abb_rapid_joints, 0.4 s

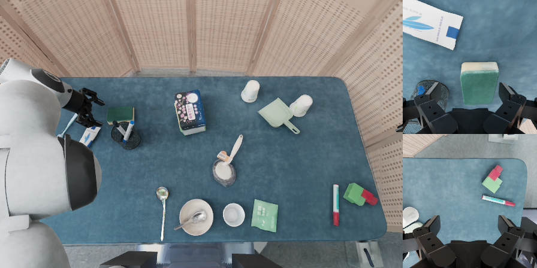R joints 2 -6 -38 -122 -5 117 9, 419 -565 312, -1 0 -100, -100 -4 1, 85. L joints -11 43 37 -101 -56 114 -88, 609 384 70, 4 -44 -90, 99 11 -2, 85. Camera 230 -18 856, 36 0 -93, 2 -100 1
T_ROB_R: MoveAbsJ [2.2,-6.2,-37.5,-121.7,-4.6,116.6,9.1], vmax, fine, tool0;
T_ROB_R: g_MoveTo 84.8;
T_ROB_L: MoveAbsJ [-11.3,42.9,36.9,-100.6,-56.0,114.0,-88.0], vmax, fine, tool0;
T_ROB_L: g_MoveTo 84.9;

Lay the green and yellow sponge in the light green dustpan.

T_ROB_L: MoveAbsJ [-10.1,42.9,36.5,-99.2,-57.6,112.8,-88.4], vmax, fine, tool0;
T_ROB_L: g_MoveTo 84.8;
